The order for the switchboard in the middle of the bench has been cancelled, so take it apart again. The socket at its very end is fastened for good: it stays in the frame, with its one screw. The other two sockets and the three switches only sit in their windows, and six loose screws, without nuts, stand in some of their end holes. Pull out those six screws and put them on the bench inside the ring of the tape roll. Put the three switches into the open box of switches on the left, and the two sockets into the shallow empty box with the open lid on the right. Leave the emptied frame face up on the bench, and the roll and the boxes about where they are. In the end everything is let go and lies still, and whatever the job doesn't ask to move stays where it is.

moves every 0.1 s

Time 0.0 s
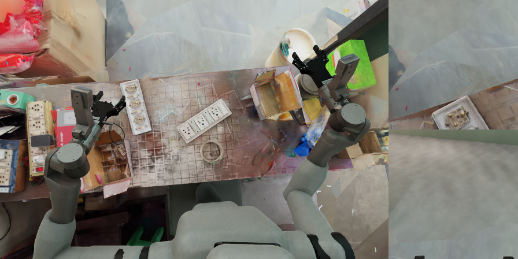C585 R594677331468525591594500533070e596704205 L431683292518558579597500478070e396667166

R487495493500494495500
R475490486501488491500
R482491489501491492500
R483496489499491491500
R477498486498487489500
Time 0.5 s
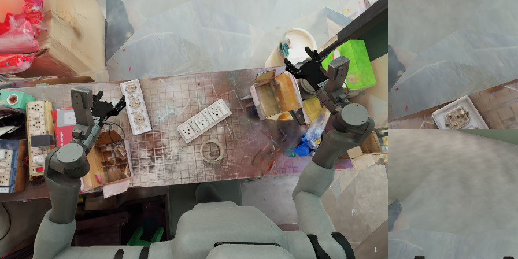C585 R584675325456531584586488550070e604701204 L431683292518558579597500478070e396667166

R479498487498486487500
R483498489497486486500
R486499491497487485500
R488500493497488484500
R489501494496488484500
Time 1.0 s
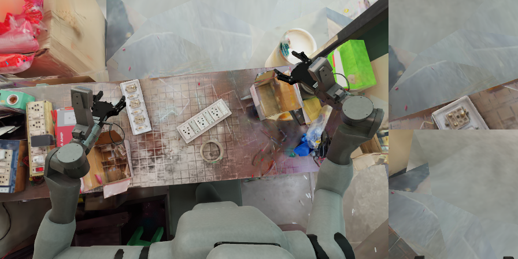C585 R574675319446548569566473570070e618691209 L431683292518558579597500478070e396667166

R490500494496489484500
R488500493497488485500e530464514
R485501492497487486500e528461513
R483506489496487486500
R477506486495485488500
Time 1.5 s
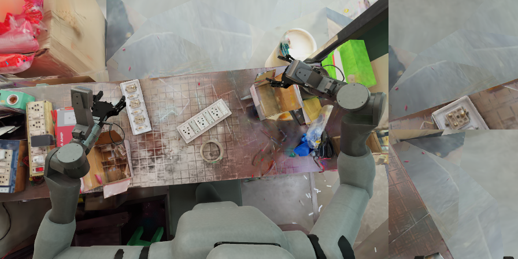C585 R565678314446567551538466586070e629676216 L431683292518558579597500478070e396667166

R473508485494485491500
R473508485494487493500e504476517
R479506489496490496500e506478511
R483508490496491495500
R477511487494489494500
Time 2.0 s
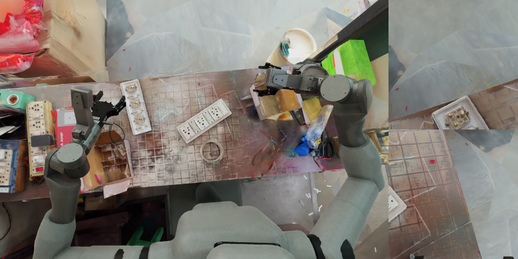C585 R553683306444577531515472595070e629667224 L431683292518558579597500478070e396667166

R476509488495490496500
R476510489495490495500e495483516
R475514486493489493500e495476520
R481511489495491494500
R480510490496490493500
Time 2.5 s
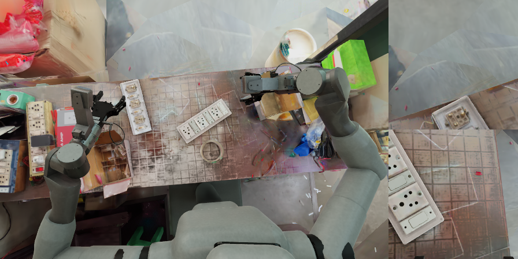C585 R541690299448585513495482598070e625660233 L431683292518558579597500478070e396667166

R476514486496488490500
R483509491498491492500
R484509492499491491500e487474518
R480514489498489487500e480467523
R476515487500486485500
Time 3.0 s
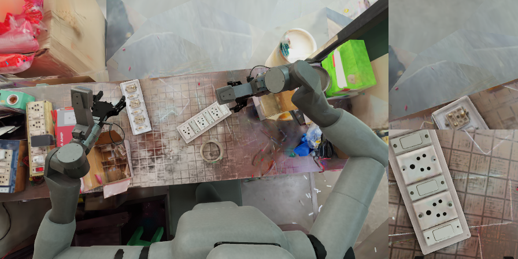C585 R530698292464593499473490596070e617648243 L431683292518558579597500478070e396667166

R477514489501486485500
R477517488501486486500
R478516489502488487500
R485511492501492491500
R488509494501494494500
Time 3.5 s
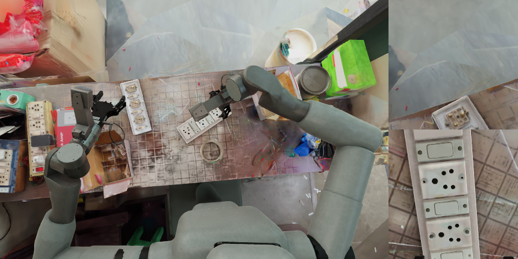C585 R520706287485599496453497588070e602638251 L431683292518558579597500478070e396667166

R489509495501495495500e483484506
R489508494500495496500e483482505
R494505498501496496500
R494505499501498497500
R494505498501498498500
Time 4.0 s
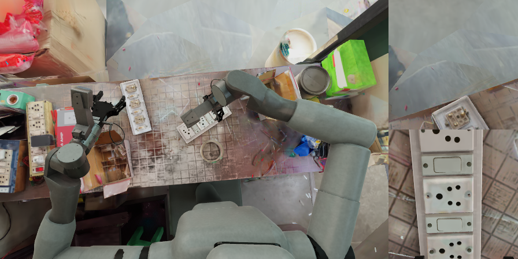C585 R516709284491599495447499585070e595634253 L431683292518558579597500478070e396667166

R495504498501498498500e489483501
R495504497500498498500e488479501
R497502501501498497500
R497502501501498498500
R498501500
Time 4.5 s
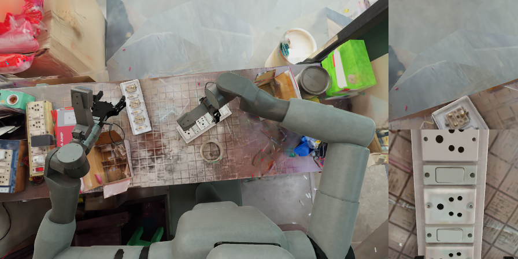C585 R514711283494600495444501583070e591629254 L431683292518558579597500478070e396667166

Re497492499
Re498492499
R501499502
hold
hold
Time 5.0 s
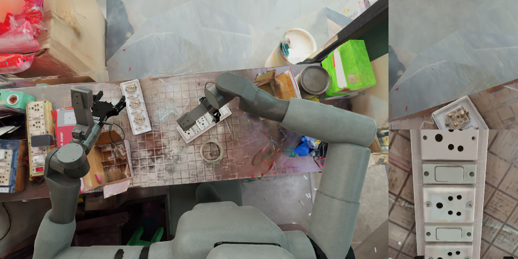C585 R514711283494600496444501583070e590628254 L431683292518558579597500478070e396667166

hold
R494505492
R489509484
R486515478
R485518477e487499502
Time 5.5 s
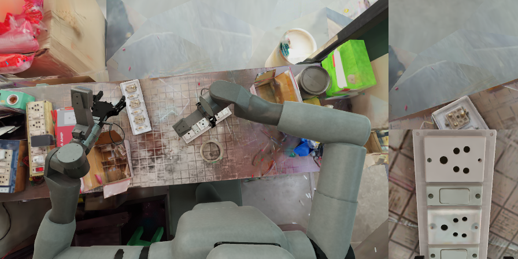C585 R509715278494600496445500583070e588629254 L431683292518558579597500478070e396667166

R489519483e488499501
R497519492
R499516497
R500513498
R500507500500500500475
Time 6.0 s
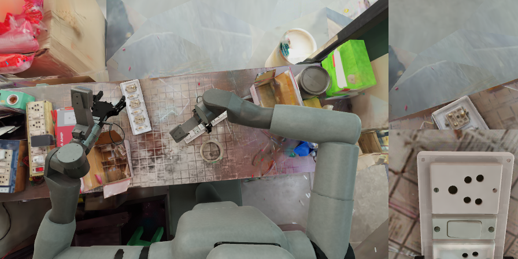C585 R507723274494600495444500583065e585630255 L431683292518558579597500478070e396667166

R500503499500500500475
R500501499500500500484
R501501499500500500489
R501501499500500500489
R500501499500500500489
R501497500
R501493500
R502481501e500482498
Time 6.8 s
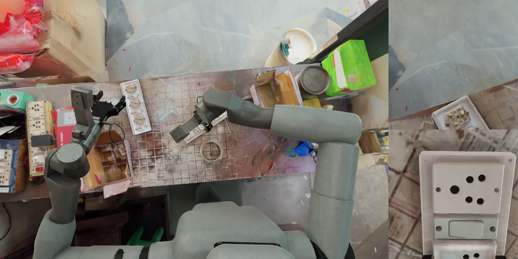C585 R507721274494600495444501583057e585630255 L431683292518558579597500478070e396667166

R502471502e502475496
R502479504
R501492502
hold
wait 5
R514497505500502500490
